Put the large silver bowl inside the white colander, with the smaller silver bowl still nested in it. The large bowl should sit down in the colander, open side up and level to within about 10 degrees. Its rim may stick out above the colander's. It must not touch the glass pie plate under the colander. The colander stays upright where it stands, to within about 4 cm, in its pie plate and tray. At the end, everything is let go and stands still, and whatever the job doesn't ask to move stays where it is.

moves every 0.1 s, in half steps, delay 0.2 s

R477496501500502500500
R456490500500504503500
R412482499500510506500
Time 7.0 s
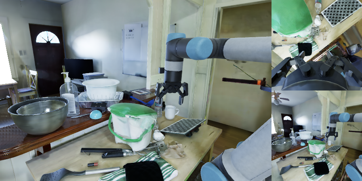C515 R540565417499600503599501511085

R376476500499514507500
R336468501500518508500
R306464501499520510500
R285462500500522511500
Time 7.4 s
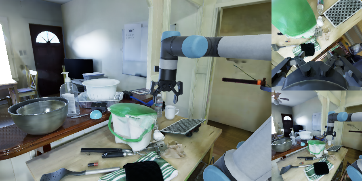C515 R530563417497600503600503507085

R272462499499524513500
R265466497499524513500
R262468498499524513500
R259472498499524513500
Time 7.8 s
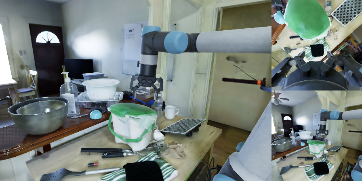C515 R504558418492600504600508497085

R259474498499524513500
R258480496499526513500
R258484496499526513500
R258494496499526513500
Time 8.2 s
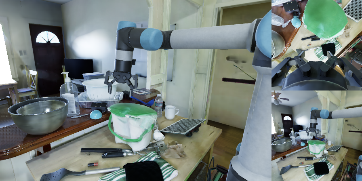C515 R475553419487599505598513487085

R259502498497526511500
R276512497499522510500
R293520497499520507500
R326528497500514506500
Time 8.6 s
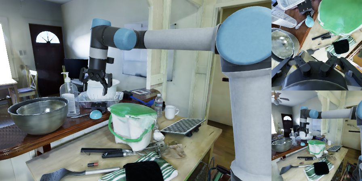C515 R446552419483598506595518476085

R351534497500508503500
R388534496
R415532496
R442528497
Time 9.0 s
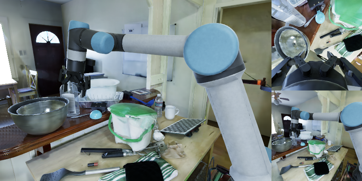C515 R426554419480598507593521471085

R462522497
R477518498
R489514497
R494512497
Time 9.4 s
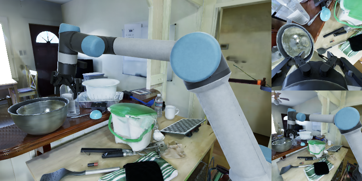C515 R419556419480598507593521471085

R497510497
R497508497
R499508499
R499506499
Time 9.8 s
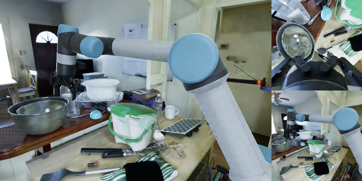C515 R418557419480598507593521471085

hold
hold
hold
hold
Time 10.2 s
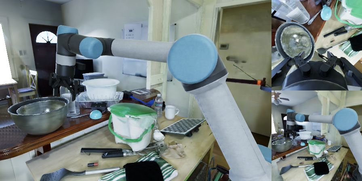C515 R418558418481598507593520471085

hold
R492512506
R482528510
R471556516
R464580521
R465592519
R468598516
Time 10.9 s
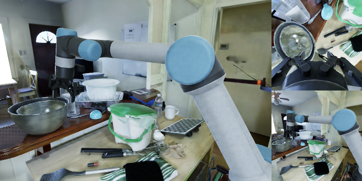C515 R416562420481598507593520471085

R475588512
R480576509
R487558505
R492544503
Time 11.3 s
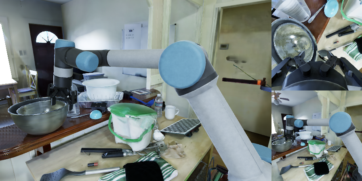C515 R412573422481598507593521471085

R496528502
R497518500
R500512500
R500508500
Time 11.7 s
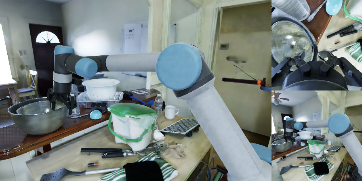C515 R411577422480598507593521471085

R500506500
R500506500
R500506500
R500504500
hold
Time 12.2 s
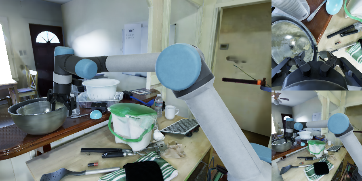C515 R411578422481598507593521471085

hold
hold
hold
R500500500500502500460
R500500500500502500460
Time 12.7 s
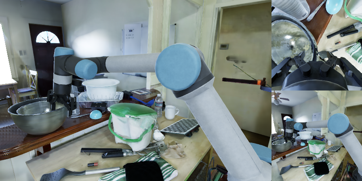C515 R411578422481598507593521471085

R500500500500502500460
hold
R500500500500500500460
R500500500500500500460
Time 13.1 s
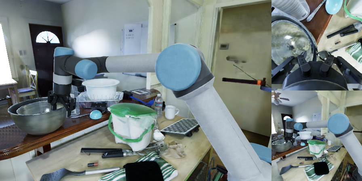C515 R411578422481598507593520470055

R500500500500500500460
R500500500500500500460
R500500500500500500467
R500500500500500500482
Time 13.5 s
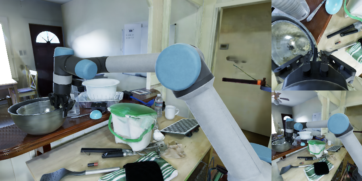C515 R411578422481598507593521470018

R500500500500500500489
R500498500500500500489
R500498500500500500489
R500484497
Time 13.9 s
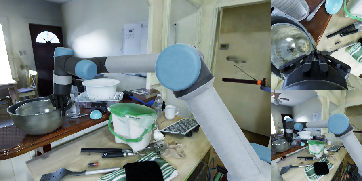C515 R411579422481598507593520470011

R503470494
R511444486500498500490
R518420478
R539392468500496503490
R558370456
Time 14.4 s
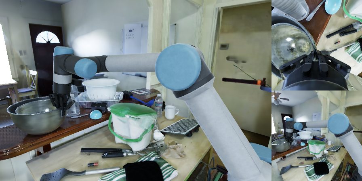C515 R412576421482598507593519470011

R588356451
R612350449
R636354461
R652358474501502501490
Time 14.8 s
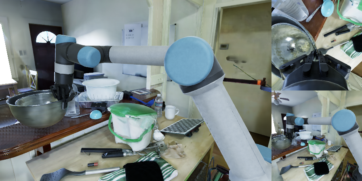C515 R419563416482598506594519471011

R664364499501508501490
R672370520501512501490
R670378548501518501490
R666384572501522501490
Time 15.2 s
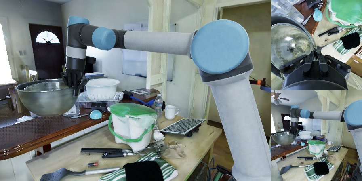C515 R437547413482598507593519470011

R654394599500526503490
R643400622500530503490
R623412647500532503490
R606420664503534503490
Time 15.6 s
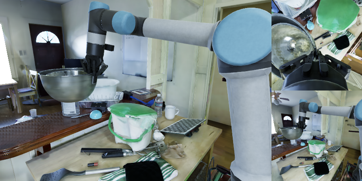C515 R456535423483598508590519461011

R581434679503536503490
R563444689503536503490
R539464700501534501490
R522478706501532501490
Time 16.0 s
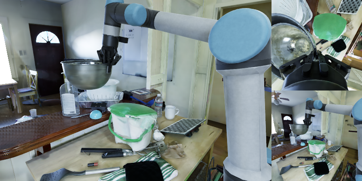C515 R467527443483598511584520449011

R501496708501528501490
R487510708501526501490
R471528704501522501490
R461540700501520501490
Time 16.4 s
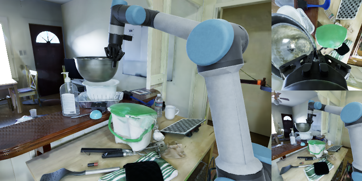C515 R469525467485598513577520439011

R455552684501516501490
R453560668501514501490
R460560641501512501490
R465560618503510503490
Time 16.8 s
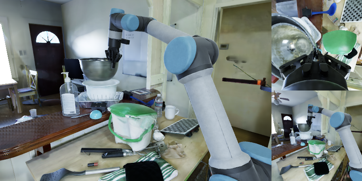C515 R463531490486598514572520433011

R474550591503506503490
R482540571503506503490
R489528550
R494516536
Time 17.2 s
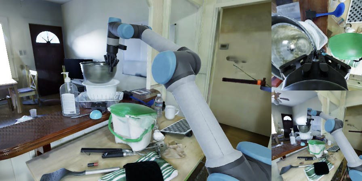C515 R459538503486598515570521431011

R498506523
R502500516
R503496511
R503494508
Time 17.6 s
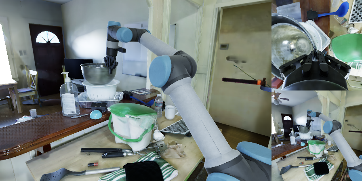C515 R457541506486598515569521431011

R502494507
R502496504
R501496501
hold
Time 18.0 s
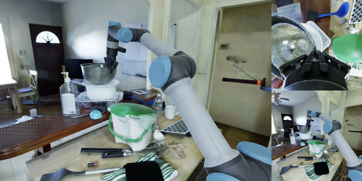C515 R458541507485598516568522430011

hold
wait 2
R501514499
R503526500
R504542501499500499490
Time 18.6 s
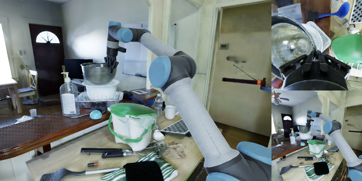C515 R458541508485598516568522430011

R504552501
R504554501
R504552501499500499490
R503544500
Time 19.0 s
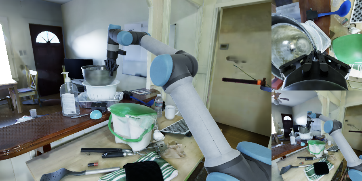C515 R458547508486598515568521430011

R503538500
R503528500
R503520500
R501512499
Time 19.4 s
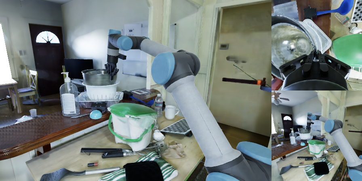C515 R458553508486598515568520430011

R501508499
hold
hold
hold
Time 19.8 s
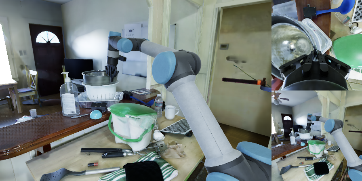C515 R458555508486598515568520430011

hold
hold
R501498499500500497540
R501498499500500497540
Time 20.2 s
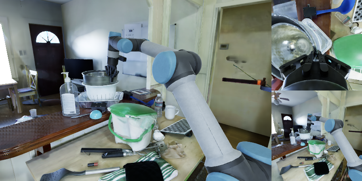C515 R458555508486598515568521430011

R501498499500500500540
R499498499500500500540
R499498499500500500540
R499496499500500500540
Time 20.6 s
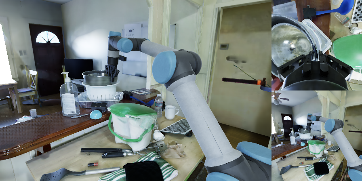C515 R459555508487598515568520430036

R500486497500500500534
R503474494500500500534
R508454488500500500526
R514434483500500500512
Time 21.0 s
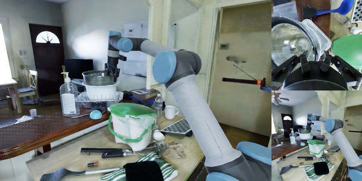C515 R459553508487598515568520430073

R523418473
R534404464
R541408457
R547416454
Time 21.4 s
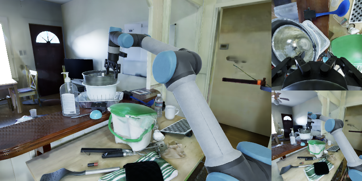C515 R461546505487598515568520430085

R544434459
R540452464
R530470474
R524482481
